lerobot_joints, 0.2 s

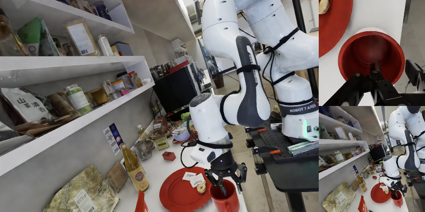R joints 36 17 7 -145 -7 161 -45, 325 327 77, 0 1 -100, -100 -9 -1, 42. Camera 250 782 531, 40 -89 -19, -87 -31 -37
{"j1.pos": 36.3, "j2.pos": 16.6, "j3.pos": 7.4, "j4.pos": -144.8, "j5.pos": -7.0, "j6.pos": 161.4, "j7.pos": -45.1, "grip.pos": 48}

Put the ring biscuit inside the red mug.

{"j1.pos": 34.4, "j2.pos": 7.8, "j3.pos": 9.7, "j4.pos": -146.2, "j5.pos": -3.0, "j6.pos": 153.4, "j7.pos": -48.8, "grip.pos": 48}
